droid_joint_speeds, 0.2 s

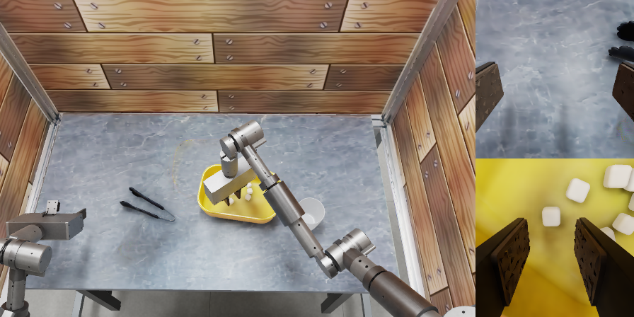R joints 156 -117 -86 -53 6 108 0, 466 -10 52, -1 -1 -100, 59 -81 0, 31. L joints 93 113 -87 -137 7 94 -11, 374 437 146, 59 -1 -81, 0 -100 1, 78. Camera -34 -44 1188, 49 1 -87, 1 -100 -1

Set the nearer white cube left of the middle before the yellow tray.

[-0.02, -0.01, -0.02, 0.04, 0.01, -0.06, -0.05, 0.62, 0.00, 0.00, 0.00, 0.00, 0.00, 0.00, 0.00, 0.00]
